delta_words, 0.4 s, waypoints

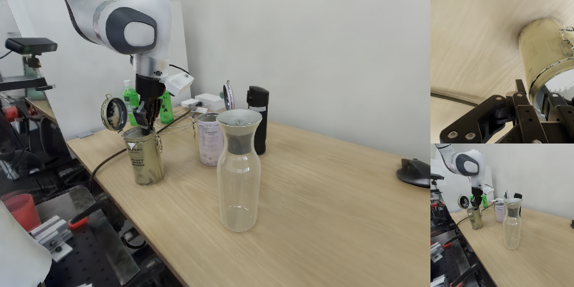R -216 256 609, -24 97 5, -20 0 -98, 18. Camera 396, -3 46 89, 100 6 0

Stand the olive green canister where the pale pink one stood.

R right 4 up 12 near 1 tipright 1 open 26
